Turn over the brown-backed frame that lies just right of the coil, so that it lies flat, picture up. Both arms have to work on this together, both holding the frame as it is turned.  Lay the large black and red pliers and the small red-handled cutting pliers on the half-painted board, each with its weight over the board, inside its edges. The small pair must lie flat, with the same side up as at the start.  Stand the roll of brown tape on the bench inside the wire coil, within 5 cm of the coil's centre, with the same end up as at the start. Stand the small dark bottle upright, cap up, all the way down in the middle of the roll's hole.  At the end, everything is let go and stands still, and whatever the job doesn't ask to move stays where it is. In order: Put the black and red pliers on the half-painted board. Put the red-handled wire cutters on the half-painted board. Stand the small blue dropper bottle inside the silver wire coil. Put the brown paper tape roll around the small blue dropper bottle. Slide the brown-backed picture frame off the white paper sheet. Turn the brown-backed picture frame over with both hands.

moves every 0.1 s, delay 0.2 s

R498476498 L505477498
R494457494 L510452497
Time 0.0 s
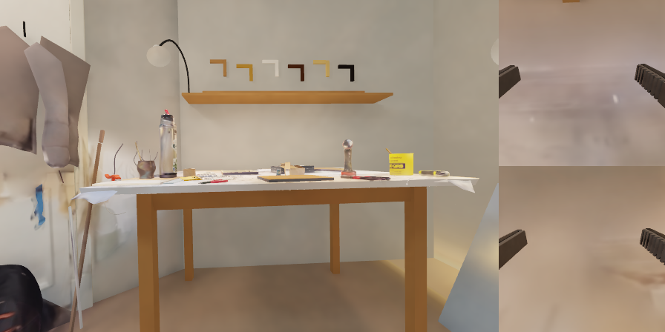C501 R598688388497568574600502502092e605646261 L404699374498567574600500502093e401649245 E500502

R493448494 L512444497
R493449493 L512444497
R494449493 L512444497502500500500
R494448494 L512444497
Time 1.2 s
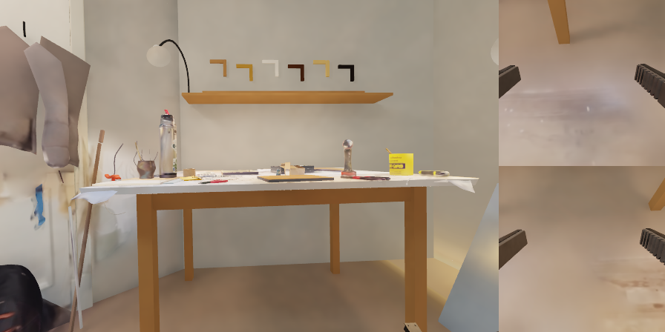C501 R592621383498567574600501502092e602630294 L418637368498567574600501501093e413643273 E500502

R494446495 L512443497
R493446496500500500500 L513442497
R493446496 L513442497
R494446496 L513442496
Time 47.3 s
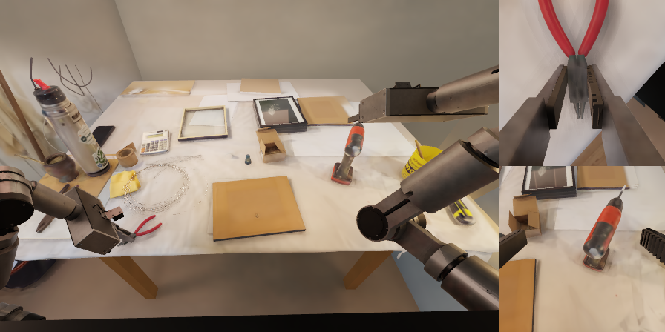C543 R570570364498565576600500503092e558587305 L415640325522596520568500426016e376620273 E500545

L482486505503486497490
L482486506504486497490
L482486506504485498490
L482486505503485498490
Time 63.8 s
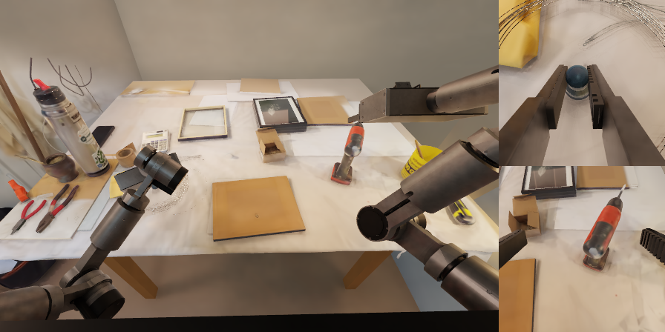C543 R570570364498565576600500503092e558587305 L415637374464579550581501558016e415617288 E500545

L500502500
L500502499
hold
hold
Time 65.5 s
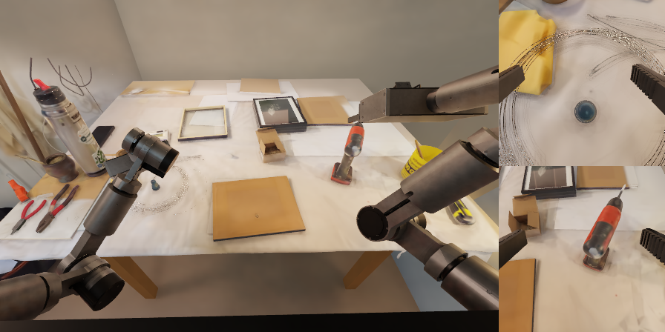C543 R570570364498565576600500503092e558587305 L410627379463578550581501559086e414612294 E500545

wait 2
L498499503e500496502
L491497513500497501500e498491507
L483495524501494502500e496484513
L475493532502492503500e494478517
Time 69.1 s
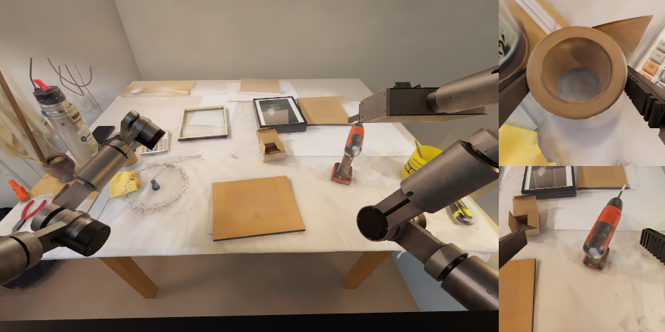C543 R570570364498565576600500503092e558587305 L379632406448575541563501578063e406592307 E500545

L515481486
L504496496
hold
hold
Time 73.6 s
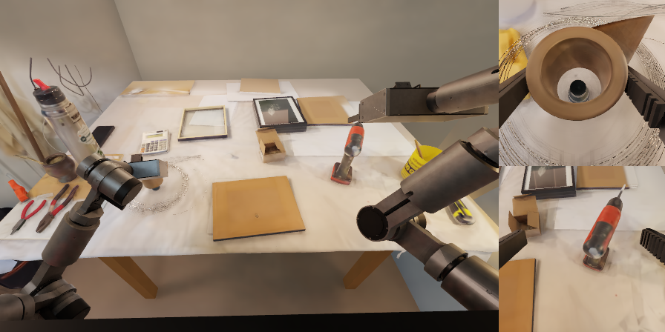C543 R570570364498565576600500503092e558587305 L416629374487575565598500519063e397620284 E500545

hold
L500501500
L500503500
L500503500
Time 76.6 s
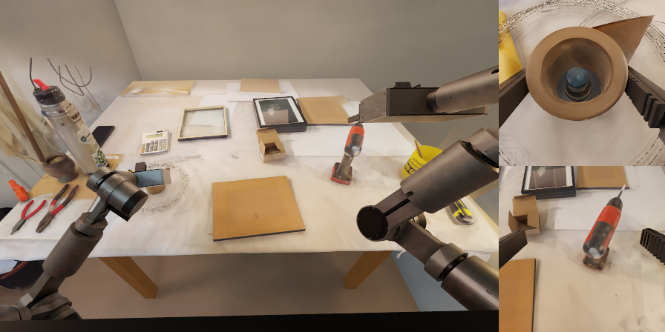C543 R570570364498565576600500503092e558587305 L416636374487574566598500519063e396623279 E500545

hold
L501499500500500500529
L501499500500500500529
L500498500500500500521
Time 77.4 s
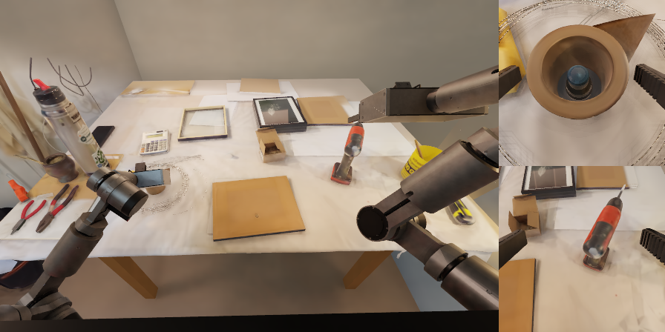C543 R570570364498565576600500503092e558587305 L416636373487575565598501519091e396623280 E500545

L511470470496506486500
L513473464495507485500
L514473465496507485500
L508484480498504491500
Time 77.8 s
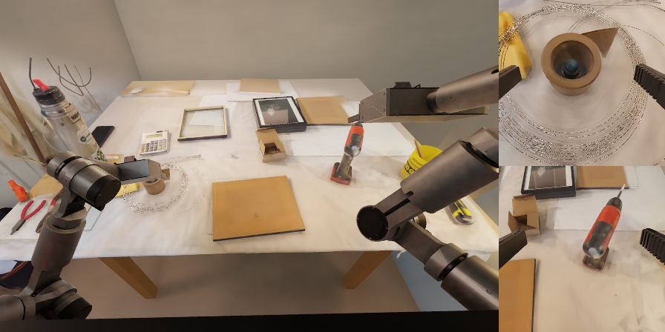C543 R570570364498565576600500503092e558587305 L419624365500578562598488514091e397620284 E500545

L502494495
hold
hold
hold
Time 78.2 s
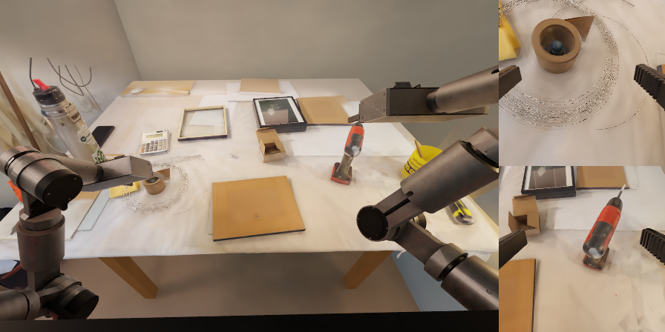C543 R570570364498565576600500503092e558587304 L422618359511579561597478510091e399619285 E500545

R499500503e500500499
R494502509499500499500e499502498
R486506518498500497500e497504496
R476512526498499496500e496507494
R467519531497497496500e496509493
R458527534496497497500e495509492
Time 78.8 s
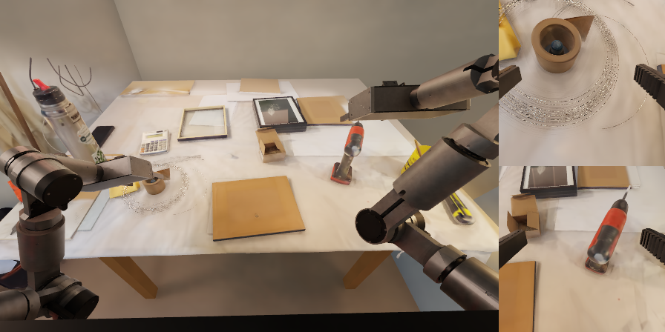C543 R566573370500567575600498503092e557588303 L422618359511579561597478510091e399619285 E500545

R450536534496497497500e494510491
R444545531495496498500e494511490
R440555526494496499500e494510490
R440562519494496501500e494510490
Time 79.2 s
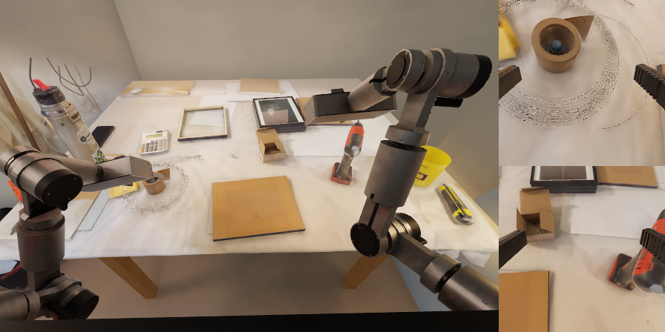C543 R547586384500571571600494507092e555593300 L422618359511579561597478510091e399619285 E500545

R442566511493497502500e495510490
R448566504493498502500e495508491
R456561498494498502500e496508491
R465553494494499502500e497506492
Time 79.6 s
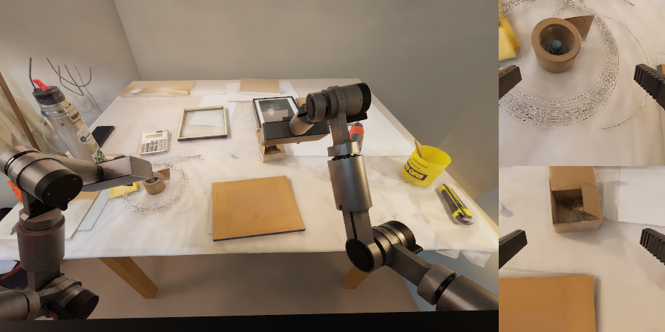C543 R522612390495577564599496512092e553597296 L422618359511579561597478510091e399619285 E500545

R475541494495500502500e497504495
R486523496e499503496
R495508498e500501498
hold
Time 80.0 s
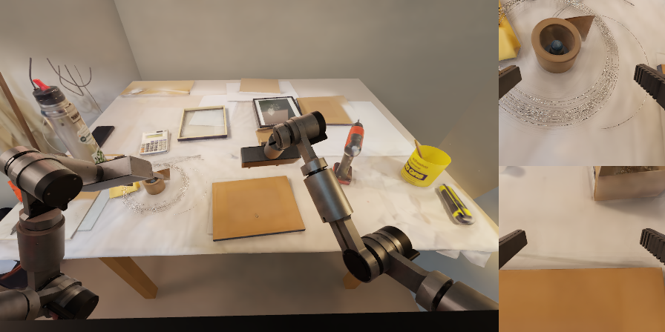C543 R509632388493582557599500513092e552600293 L422618359511579561597478510091e399619285 E500545

hold
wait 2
R500501500
R500503500
R500503500
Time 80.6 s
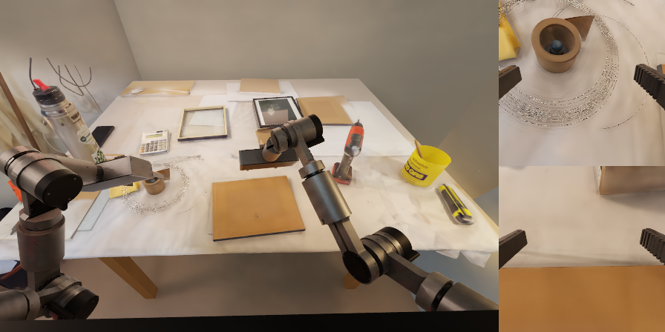C543 R508634388493582557599500513092e552600293 L422618359511579561597478510091e399619285 E500545

R500503500
R499503500
R500503500
R500502500
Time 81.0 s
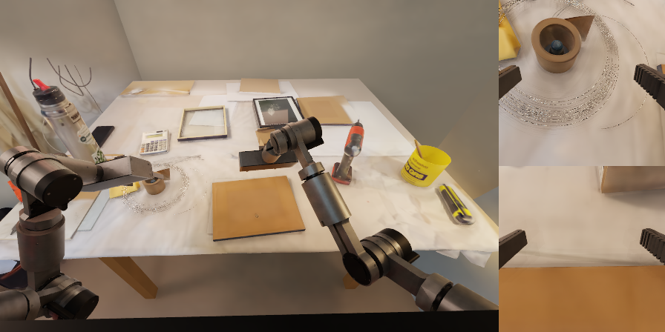C543 R508635388492581558599500513092e552601292 L422618359511579561597478510091e399619285 E500545

R500502500
R500502500
R500503500
R500503500
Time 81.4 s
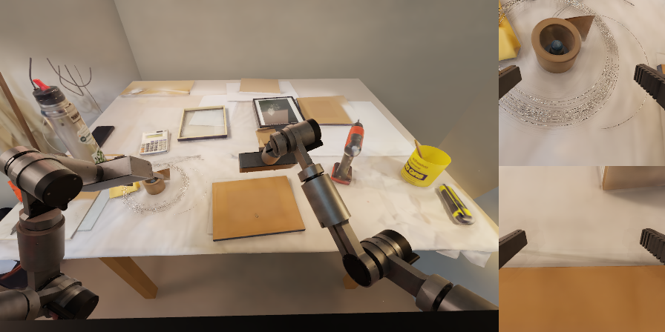C543 R507636388492581558599500513092e552601292 L422618359511579561597478510091e399619285 E500545

R500503500
R500503500e496500495
R500504500e495500495
R499504500
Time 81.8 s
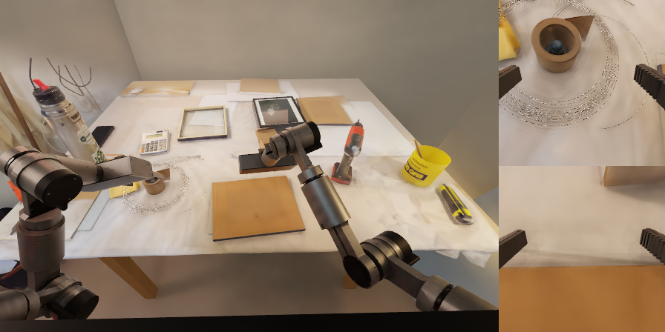C543 R508638388492581558599500513092e552602292 L422618359511579561597478510091e399619285 E500545

R500503500
R500503500
R500503500
R500503500
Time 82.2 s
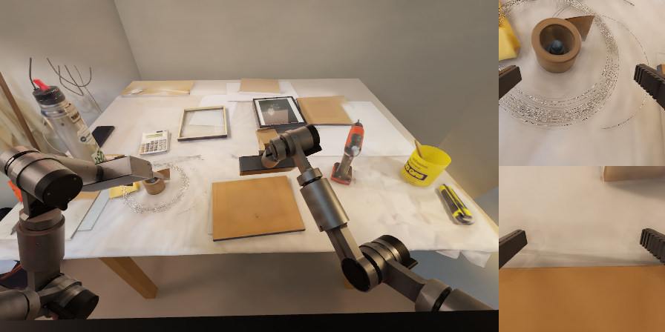C543 R508640388492581558599500513092e551603290 L422618359511579561597478510091e399619285 E500545

hold
R501502500
R501502500
R500502500
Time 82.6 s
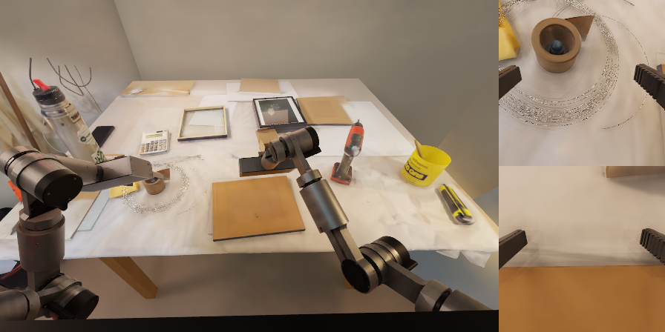C543 R507641388492581557599500513092e551603290 L422618359511579561597478510091e399619285 E500545

R500502500
R500502500
R500501500
hold
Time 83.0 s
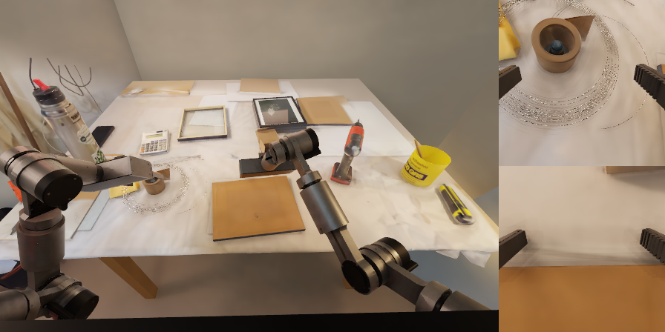C543 R507642388492581558599500513092e551604290 L422618359511579561597478510091e399619285 E500545

hold
R500499499
R500498499
hold
R501499494 L502500497499501498500
R502499488500501500500 L505500493499502496500
R502501485500502500500 L506499492499503495500
R502500485500502500500 L505500492498503495500
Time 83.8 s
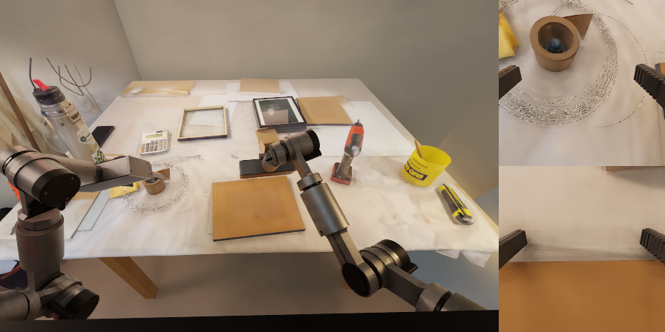C543 R508642387492581558599500513092e551605288 L422618358514579560597476509091e399619285 E500545

R502500485499502500500 L505499493498502495500
R502500485499502500500 L506499493499502495500
R501500489 L504499494499502497500
R501501489500501500500 L504500494499502497500
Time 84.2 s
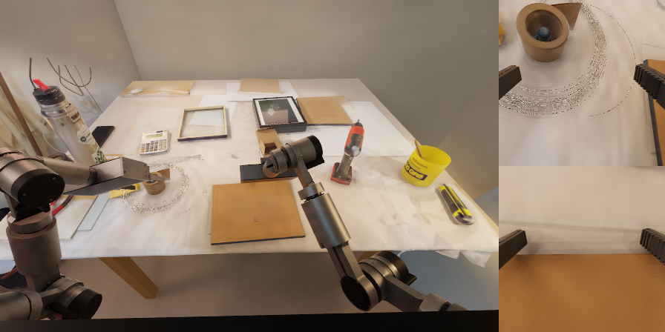C543 R509641381494581559600500510092e551608284 L425618355522579558595469506091e400620284 E500545

R502501486500502500500 L505499493499502495500
R502501484 L506499493498502495500e510501497
R502501484499502500500e503506494 L506499493498502495500e510501498
R502501485e504506495 L506499492499502495500
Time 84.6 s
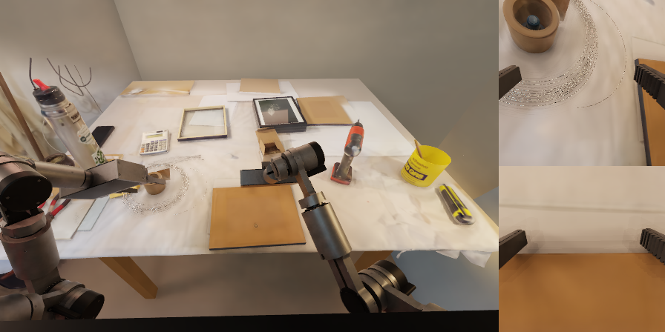C543 R510641376495580559600500508092e550611281 L427618352528578556593464504091e402621283 E500545

R502501485499502500500 L506500492499502495500
R502501488 L504500494499502496500
R502501488 L504499494499502497500
R502501486499502500500 L505499493498502496500
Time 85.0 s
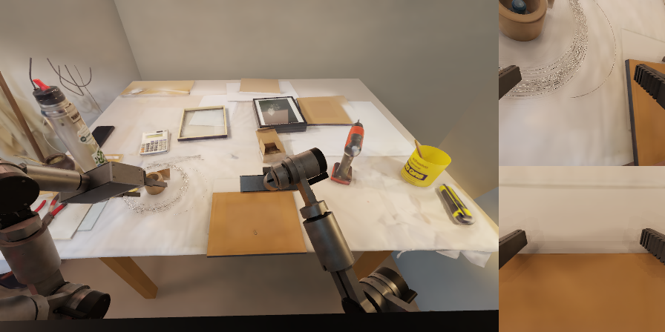C543 R511641371496581559600500505092e551614278 L429618349535577554590457502091e404622282 E500545

R502501485 L506499493498502495500
R502501485500502500500e504506494 L506499493499502495500
R502501484e505506494 L505499492499502495500e511501497
R502501484499501500500 L505499492498503495500e511500498
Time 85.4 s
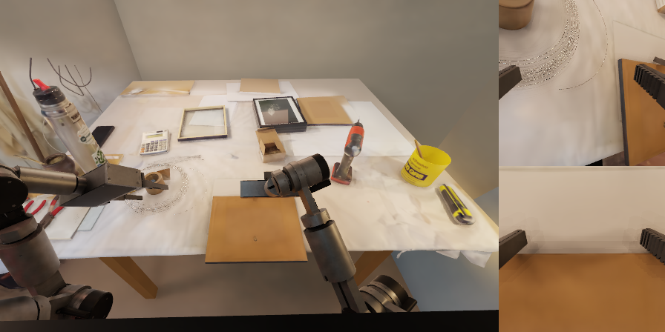C543 R511641365498581559600501503092e551616274 L431618346541575551588452500091e406623281 E500545

R502501489 L505499494499502496500
R502501489 L504499494499502497500
R502501486 L505499493499502496500
R502501484 L506499493499502495500
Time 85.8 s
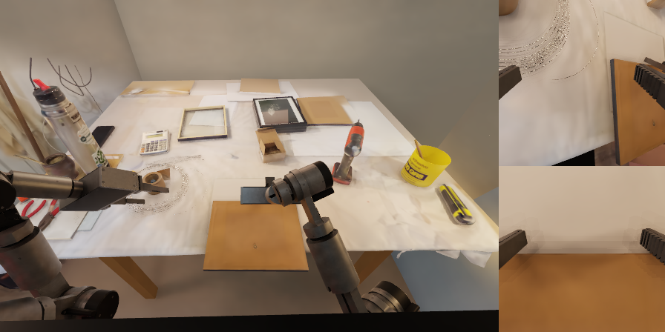C543 R512641360498581559600501501092e552618272 L433618343548573548584446498091e409623280 E500545

R502501484 L506499492498502495500
R502501485 L506499492498502495500
R503501485e505505495 L505499493499502495500
R502501488e506504498 L504499495499502496500e509499499
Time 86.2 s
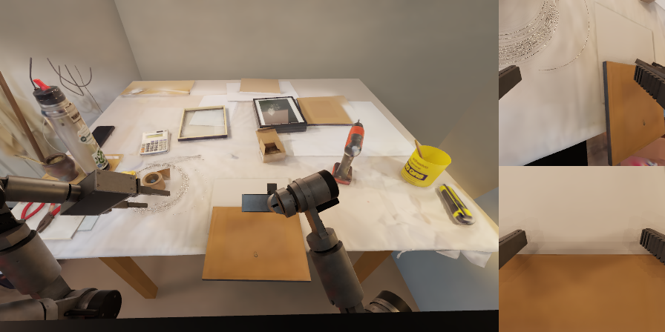C543 R513642354498581559600502501092e552620268 L436618340554571545580441497091e411624279 E500545

R501495496 L505499492498503495500e511498499
R501489501 L508499489498503493500
R500487503 L509499488498503493500
R500486504 L509499488498504493500
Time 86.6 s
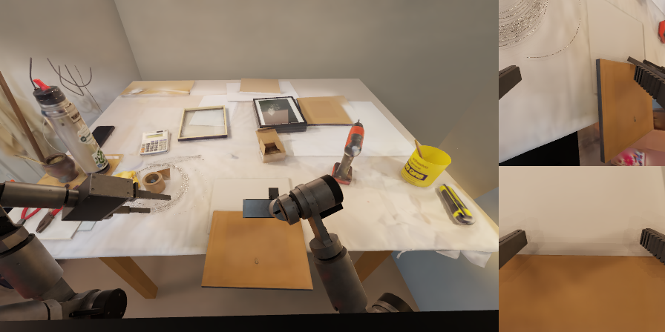C543 R514641351499582558600501501092e553621268 L438619337561567542575434495091e414625277 E500545

R500491503 L505499493499502495500
R502494496499499504500 L503499495499501497500
R505494490498498508500 L504499494498502496500
R506494489497498509500e510506498 L505499493498502495500
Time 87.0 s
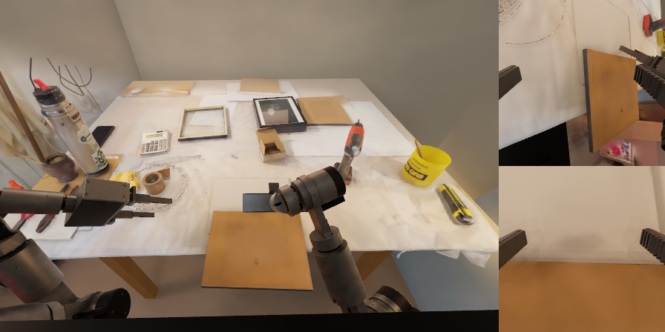C543 R514637351497582557600502502092e552620270 L441618333568562538569428494091e416625276 E500545

R505495490497498508500e509505499 L505499494499502496500
R506495490498497508500 L505500493499502496500
R506494489498497508500 L505499493499502496500
R507494488497498509500 L505499493499502496500
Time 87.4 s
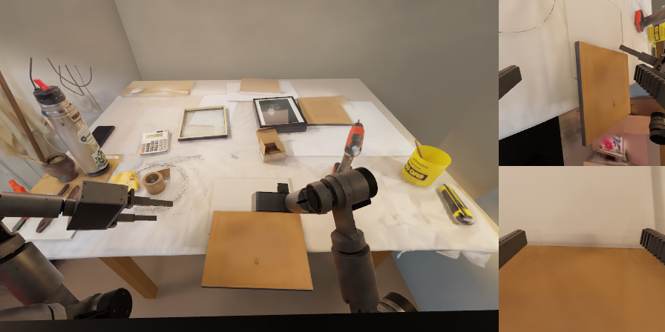C543 R516635347485583554599514505092e555622269 L443618331573559535564424493091e417626275 E500545

R506494490497498508500 L504499494499502496500
R505495490497497508500 L504499494498502496500
R505494489497497509500 L505499493498502496500
R506494488497497509500 L505499493499502496500
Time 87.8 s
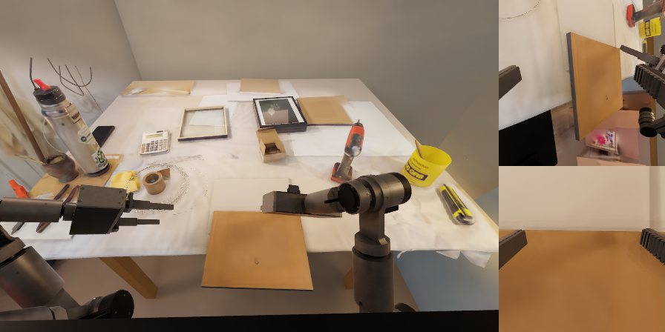C543 R519632343473583550596526508092e557624267 L445618328577555532560420492091e419626273 E500545

R506494490498498508500 L505499494499502496500
R506494490498498508500 L505499493499502496500
R506494489497497508500 L505499493499502495500
R506494489497497509500 L505499493498502495500
